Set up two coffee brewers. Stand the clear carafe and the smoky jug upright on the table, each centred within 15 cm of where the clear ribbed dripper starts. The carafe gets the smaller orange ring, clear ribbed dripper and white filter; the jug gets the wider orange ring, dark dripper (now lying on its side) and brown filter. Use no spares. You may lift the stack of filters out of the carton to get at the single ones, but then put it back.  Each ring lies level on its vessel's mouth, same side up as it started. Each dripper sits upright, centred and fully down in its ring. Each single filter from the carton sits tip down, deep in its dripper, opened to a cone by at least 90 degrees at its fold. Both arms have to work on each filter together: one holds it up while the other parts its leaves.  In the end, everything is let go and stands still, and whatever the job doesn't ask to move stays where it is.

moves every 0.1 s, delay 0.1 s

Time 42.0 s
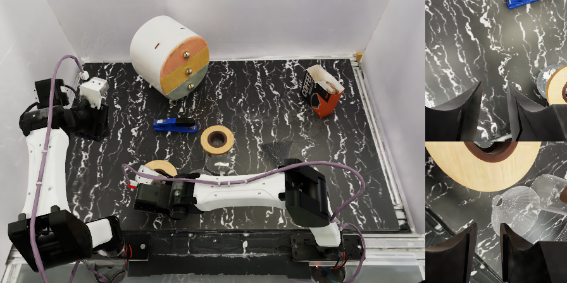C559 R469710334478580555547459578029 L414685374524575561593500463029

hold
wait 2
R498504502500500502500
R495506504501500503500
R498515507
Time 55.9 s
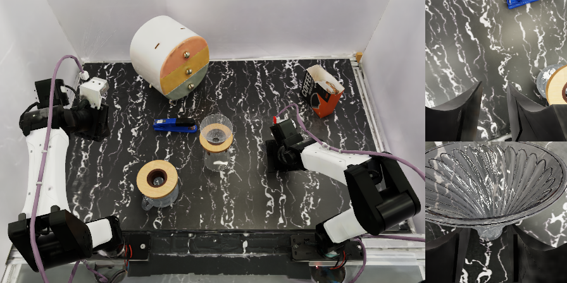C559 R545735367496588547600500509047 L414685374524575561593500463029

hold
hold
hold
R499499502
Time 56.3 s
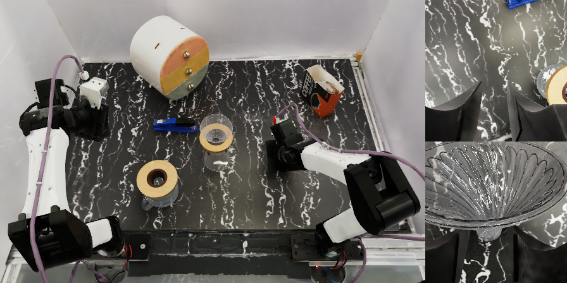C559 R546735367496589546599499511047 L414685374524575561593500463029

R499499502500500500460 L505499501499496498500
R499499502501500500460 L510498502497493496500
R499498502501500500464 L525495504495492494500
R499498502501500500467 L538492507494492492500
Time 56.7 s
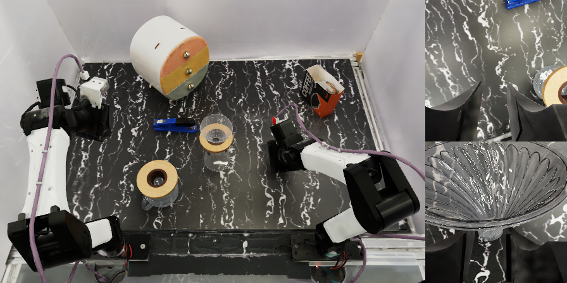C559 R546735367495589546599499511034 L416685374525576560594497465029

R499498502501500500467 L550487511492492490500
R499498502501500500467 L555481514492491488500
R499498502 L557477515491489487500
R499498502 L558478514490488486500
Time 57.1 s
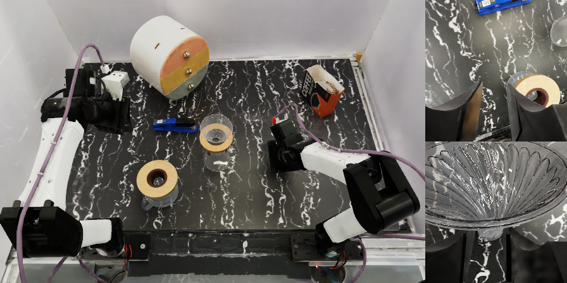C559 R546735367495589546599499511035 L433683377531578553593485467029

R500494500 L558478514489488485500
R500491499502498500490 L558479514489488485500
R497475500509495502490 L559479514489488485500
R494460502516491504490 L560479513489488486500
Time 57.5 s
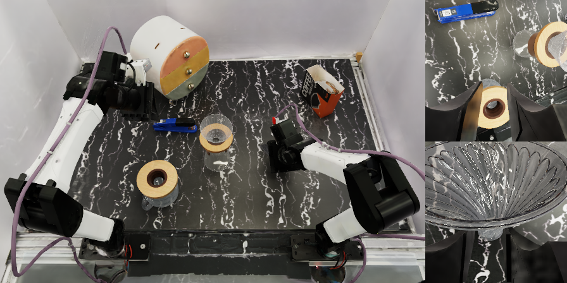C559 R546735367495588546599499512035 L452679380539580546592469475029

R487442507526487507490 L560479513489489486500
R483437508532483509490 L560479514490489487500
R478439511534481509490 L559480514490490487500
R473439517537480510490 L560480513490490488500
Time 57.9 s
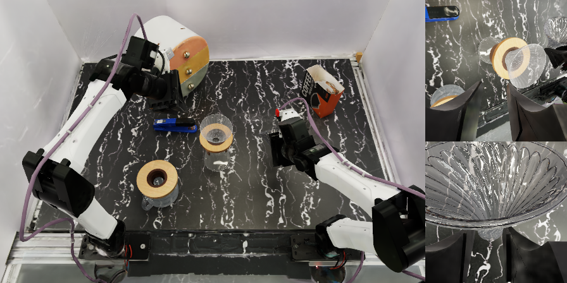C559 R543717370483573567597502522034 L472675384547579540588455485029

R469438523538480510490 L561481513491491489500
R466436527540479511490 L561482512492492489500
R468443527537481510490 L558485512494494490500
R470448526534483509490 L553487511495495492500
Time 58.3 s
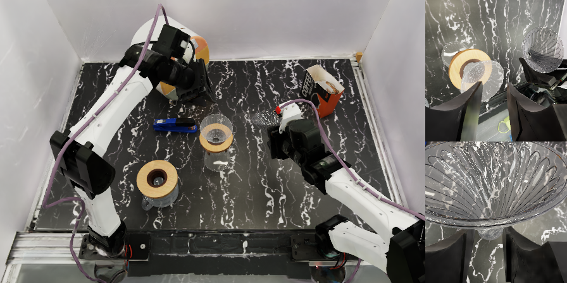C559 R536702376466546582592499539034 L492671388553577535583445495029

R475461520526487507490 L540488510497496494500
R481472516520490506490 L529489508498497495500
R489481510514493504490 L514492504499497497500
R494487505510496503490 L505492502
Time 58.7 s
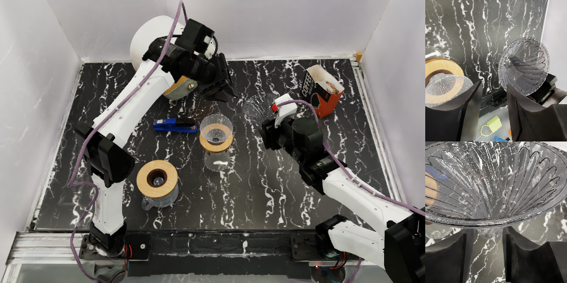C559 R530694381454527585587495549034 L504670391557576533580440499029

R496489502507497503490 L502492500
R497491501506498503490 L502492500
R497494500504498502490 L502492501
R498495500504498502490 L502492501
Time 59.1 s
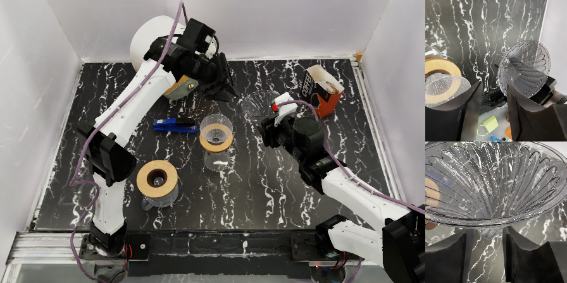C559 R529692382453523585586493550034 L505670391557576533580440501029

R498496500503498502490 L502492501
R499496500503499502490 L501495501
R499496500
R500497500
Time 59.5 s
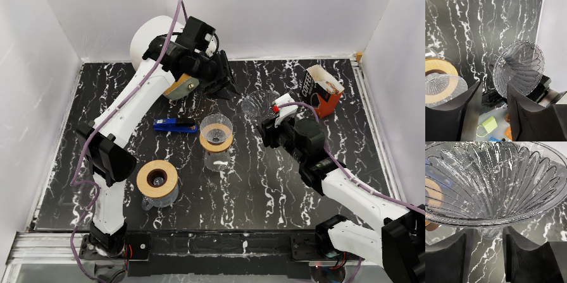C559 R529691382451520585586493551034 L506668391558574534579439500029

hold
hold
hold
hold
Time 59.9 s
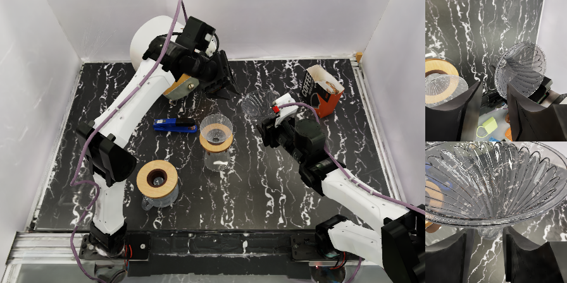C559 R528691383451519585586493551034 L505668391557575534579439500029

L504502502502500499500
L508503505503499498500
L514512502
L519519498502500498500
L520523495501500499500
L519517493502500498500
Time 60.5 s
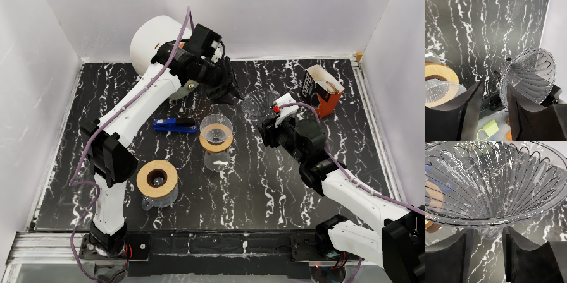C559 R529691382451519585586493551034 L509675391556576533581441501029

L514505496503500497500
L509500499503499497500
L504492501504499497500
L501492502504499497500
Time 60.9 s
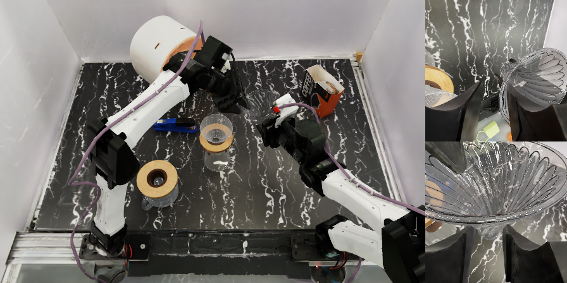C559 R529691382451519585586493551034 L513681388556577531581441501029

L500493500503499497500
L500493499503500498500
L500490499503500497500
L500489499503500497500
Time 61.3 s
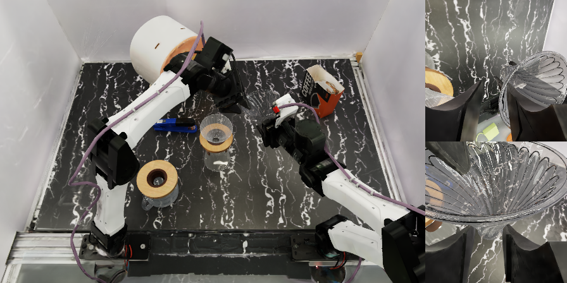C559 R529691382451519585586493551034 L513681389556577532581441501029

L500489499503500498471
L500490499502500498471
L499493500502500499482
R501499501500501499469 L497499500
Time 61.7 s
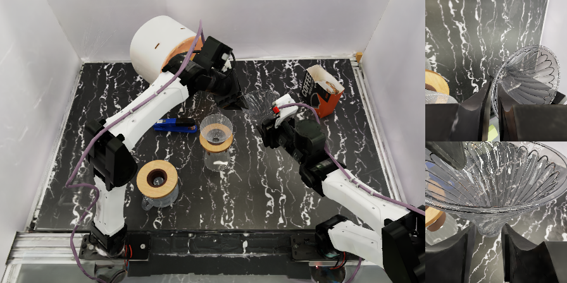C559 R528691382450519584585494552032 L514679389557574534579439500005

R501500501500501499469 L497500499
R501500501500501499469 L498500499
R501500501500501499524 L498500499
R501500501500501499524 L498500498
R501499501500501499523 L498500498
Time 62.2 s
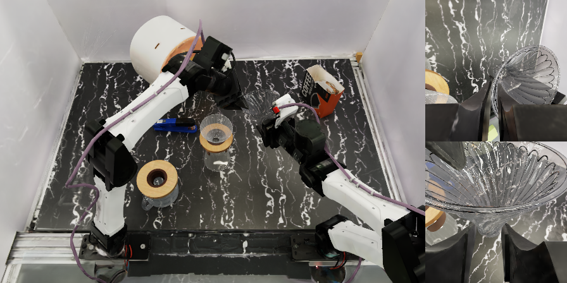C559 R528691382450519585585494552042 L514679389557575534579439500005

hold
hold
L502498500
R498500500 L502499500
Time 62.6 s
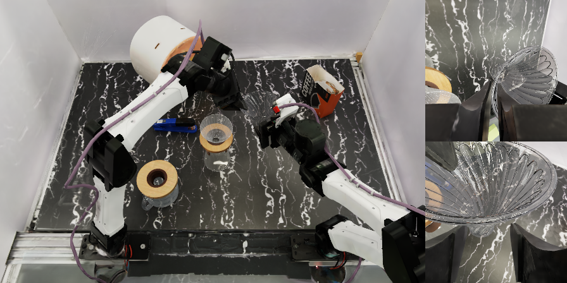C559 R529691383451519585586493551055 L513679388556575534580440500004

R501506493496498499500 L500497500
R503512487493498497500 L497495499499500500497
R509512475492495496500 L493485495501501500497
R513511466491492496500 L489474491502501499497
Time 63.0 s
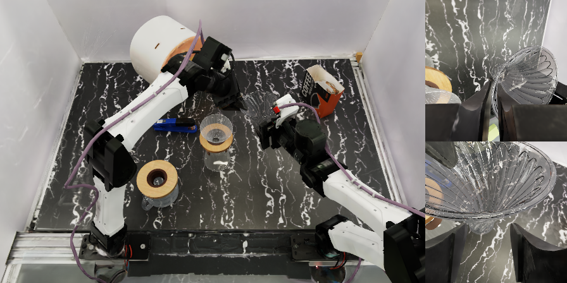C559 R530691381451521585586493551055 L513679388556576533580441500004

R528507470489493495500 L480462482505502498497
R541508478486494493500 L472454474508503497497
R556514500480498490500 L462455467509503497497
R562515514476500490500 L455466463507503499497
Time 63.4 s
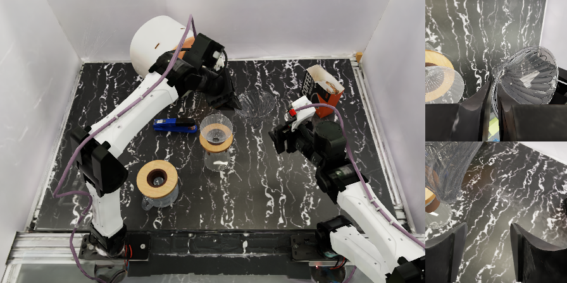C559 R541686376453525585586491550055 L507670382558573536580440495004

R561520527472499490500 L451482465505504502497
R557528532468498492500 L451494469503504504497
R548528535468497493494 L450506471501505505497
R544524537469497494494 L449510472501507505497
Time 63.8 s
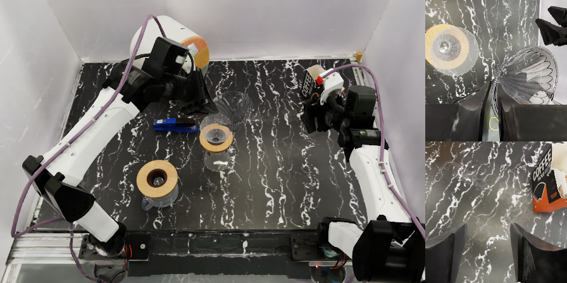C559 R565687389466549580590492543054 L491659370559569542579440488004

R537516536471497494484 L448514474501508505497
R535514537472498494489 L449516476501509506497
R533518534472500494481 L450522479500509506497
R532522529473501494489 L452527481499510507497
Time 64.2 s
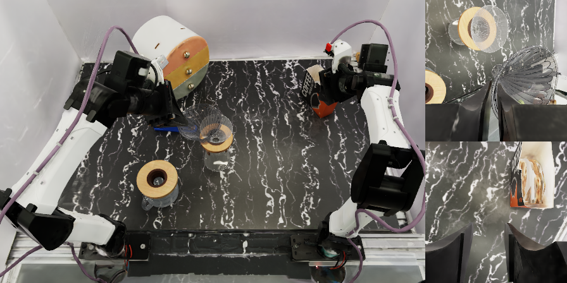C559 R578688408471568567589495545038 L472661363556570544582445484004

R530523524476502495483 L453534484499510507497
R528522521479502496491 L454537486499510506497
R522520511483502498490 L457541487499510505497
R516517504487501499500 L459542488499510504497
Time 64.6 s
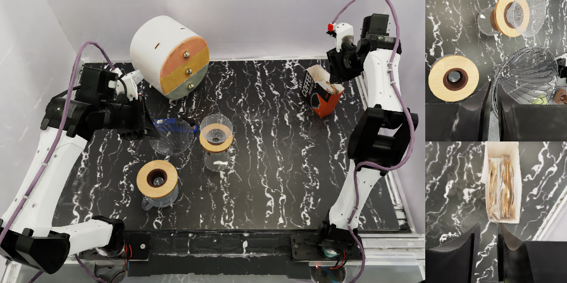C559 R588689424477579557590494544020 L454669359551574544586452481004

R508517492489501501500 L465543488498509503497
R504514488491501502500 L469543488497507501497
R502512488492501503500 L480535490496507499497
R502512490494501503500 L488527492496506498497
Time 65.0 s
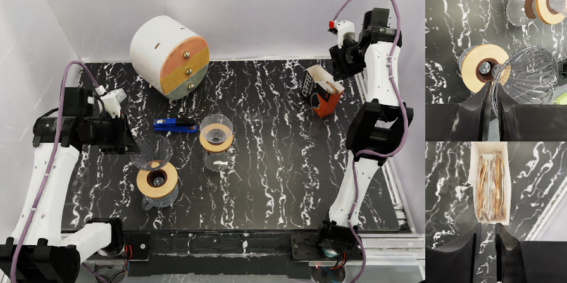C559 R590691425479583552590495544017 L440682355546577544589458481004

R502511492494501503500 L498514496497506496497
R502512493495501502500 L504508497497505495497
R501512493495500502500 L506503499497504495497
R499510495496500502500 L508503499496503495497
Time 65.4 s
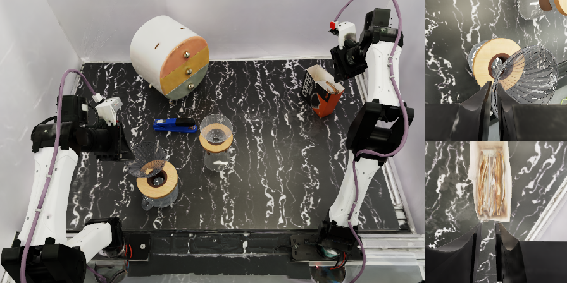C559 R591691424479583551590496543017 L436686354546578543589460478004

R498508496497500502500 L507503499495503495497
R497506498 L507503499495502495497
R498504499 L506504500495502495497
R498503499 L505503499496501496497
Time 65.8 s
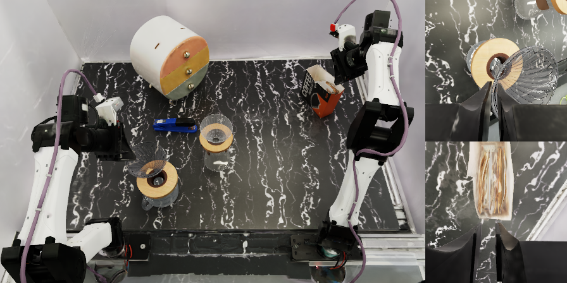C559 R591693423479585549590498543017 L437687354548577542588458477004

R498502500 L503501498497501497497
R498500500 L502501498
R498497501
R499497501
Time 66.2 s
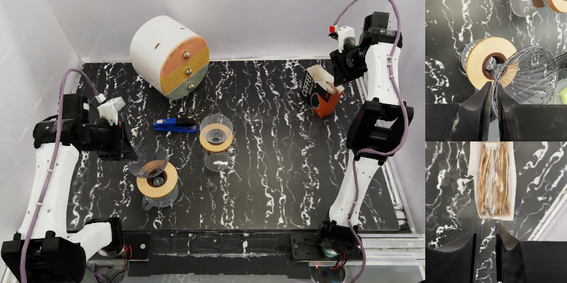C559 R591694423478585548590499543017 L438687354551577539586454477004

R499497501
R500497501
R500498501
R500498501
R500498501
R500498501
R500498501
R500498501
R500498501
R500498501
R500498501
R500498501
hold
R501500504502500499500 L500501502501500500497
R501503507 L501502503502500498497
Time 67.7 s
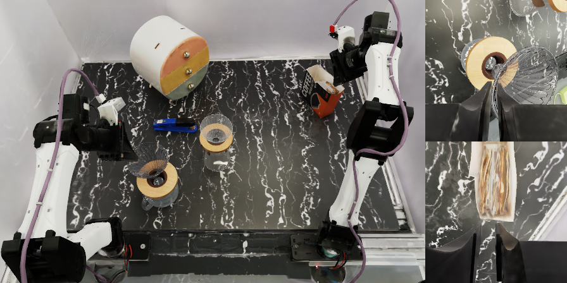C559 R591694423478585548590499543017 L438687353551577539586454478004

R501511507 L502507503502500497497
R499518505 L502509503502500496497
R498524503 L503507503503501496497
R497522502499500500500 L503503504504501497497
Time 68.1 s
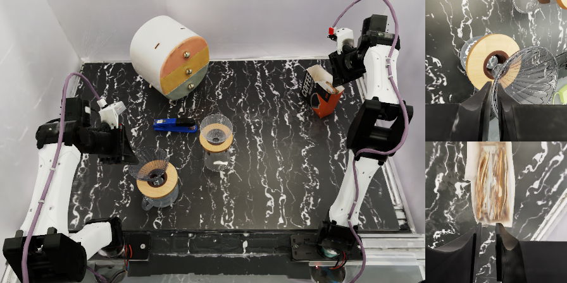C559 R591699424477585548590499543017 L438691353552578536586452480004

R497510504 L503498505505501498497
R498502505 L503496505506501498497
R497500504 L503495506506501498497
R497497502 L503495506506501498497
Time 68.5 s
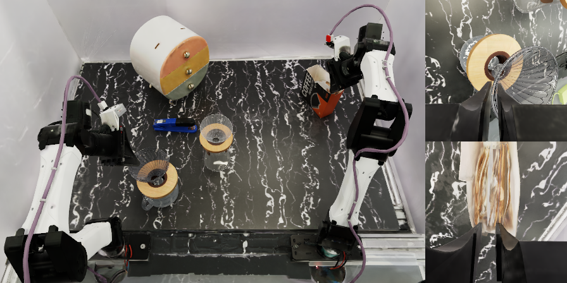C559 R591704424477585547590500543017 L438693353552577536585451481004

R497495502 L502498506506501499497
R497495501 L502501506506501499497
R497495500 L502504505506501499497
R497496500 L502505505506501499497
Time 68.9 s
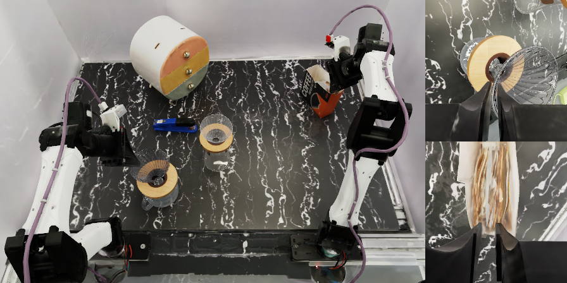C559 R591705424477585548590500543017 L438695353553577537585451480004

R499496499 L503506506506501499497
R500496499 L503507506506501499497
R500496499 L503507505505501499497
R500496500 L503508504504501499497
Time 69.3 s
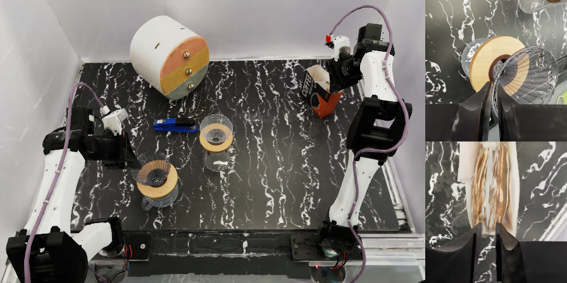C559 R591704424477585548590500543017 L438699353553576537585451480004

R500497500 L503505504504501499497
L503502503504501499497
L503498503504501499497
R502501500 L502499503504501500497
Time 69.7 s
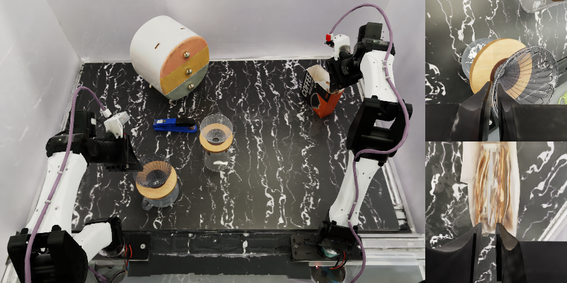C559 R591703424477585548590499543017 L439701353554576537584450480004

L502499503503500500497
L502498503503500500497
L501499503
L500499504
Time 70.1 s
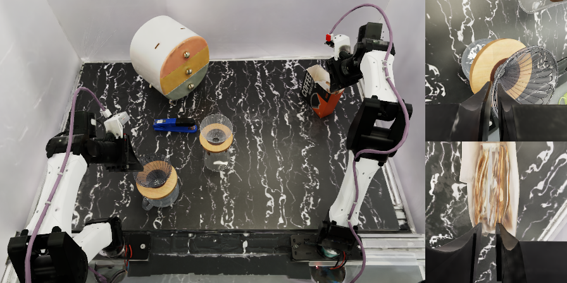C559 R591703424478585548590499543017 L439701353554575538584450479004

L500499503503500500522
L500499503502500501522
L500499503502500501519
L500498501
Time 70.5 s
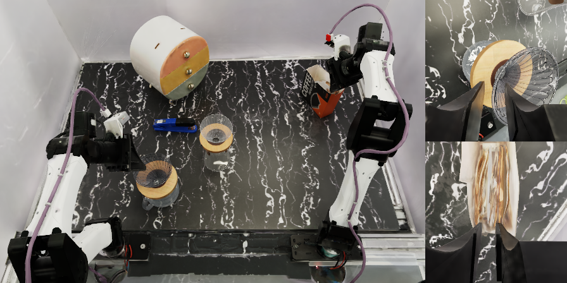C559 R591703424478585548590499543017 L439701353554574539584450479024

hold
hold
hold
L498497497498501500500
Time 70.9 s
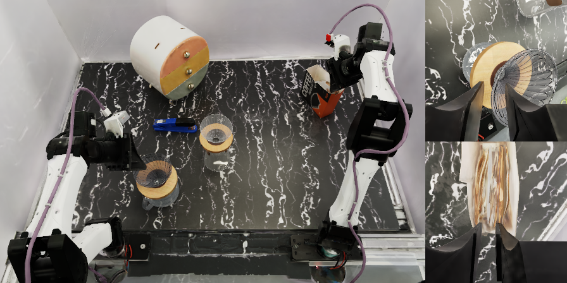C559 R591703424478585548590499543017 L439701354554574540584450478025

L496495495497502500500
L492488497498501500500
L490480501
L489477504501501500500
L492479504501501500500
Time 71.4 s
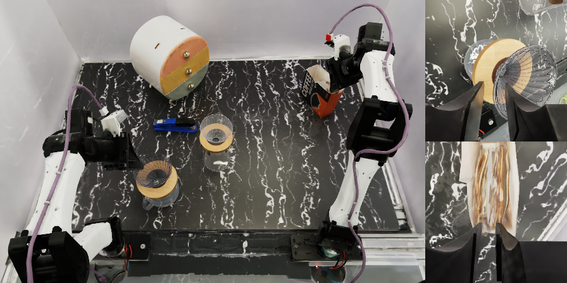C559 R591703424478585548590499543017 L437699354553575539585451479025

L496487500
L499491498
L500494498
L500494499
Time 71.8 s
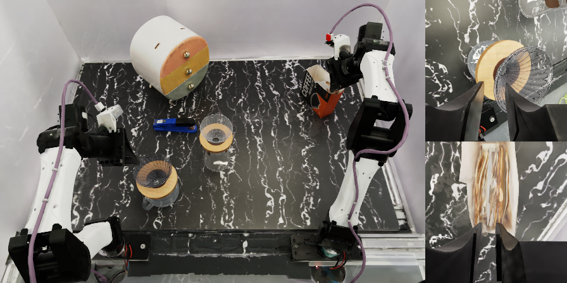C559 R591703424478585549590499543017 L435696354552575540585452479025

L500494500
L500494501
L500494501
L501496500
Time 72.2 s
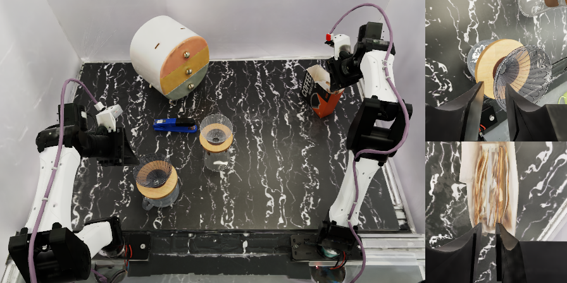C559 R591703425478585549590499543017 L435695354553575539585452479025

L501498499
hold
hold
hold
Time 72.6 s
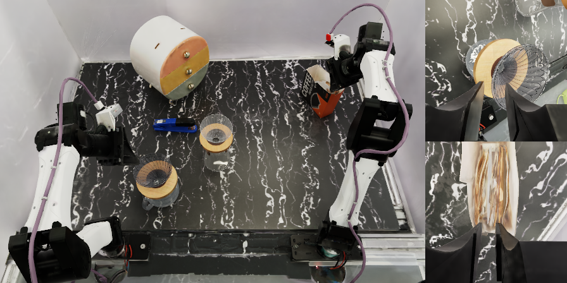C559 R591703424478585549590499543017 L436694354554575539584451478025

hold
R500502500
R500502501
R500503501
R500504501
R500504501
R499504501
R500504501500500500483
R500504500500500500483
R500504500500501500490
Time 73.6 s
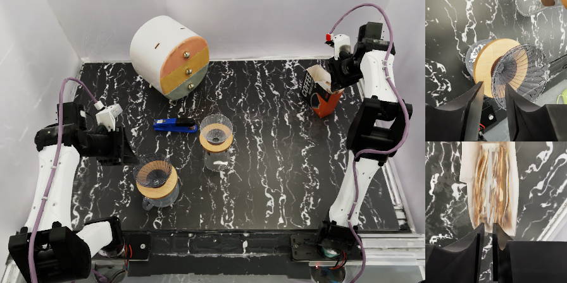C559 R591703424478585549590499543005 L436694354554575539584451478025

R500504500
R500504500
R500503500
R499501497498500501500
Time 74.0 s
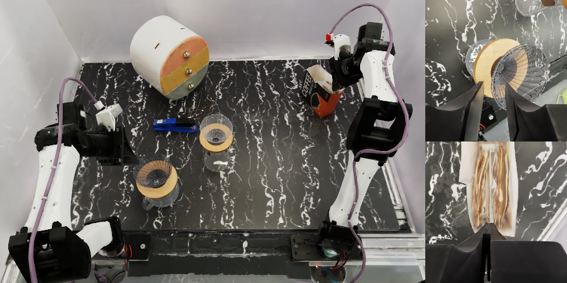C559 R591703425478584549590499543000 L436694354554575539584451478025

R498499495
R498491495
R498483494499499502500
R498470494500499503500
R498460495503499504500
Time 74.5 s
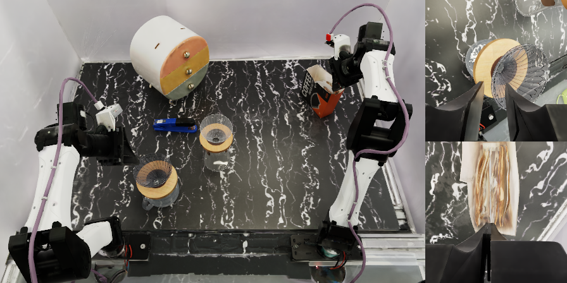C559 R591702424478585548590499543000 L436694354554575539584451478025

R497454494505498505500
R497455490506498506500
R500453487506499506500
R502449487508499506500
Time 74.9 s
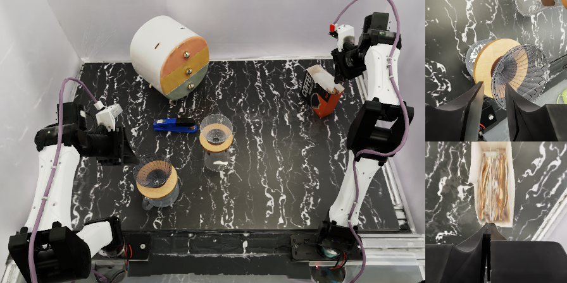C559 R590694425476583551590499543000 L436694354554575539584451478025

R501442487511499506500
R498440487512498506500
R496438490513497505500
R495436494515495504500
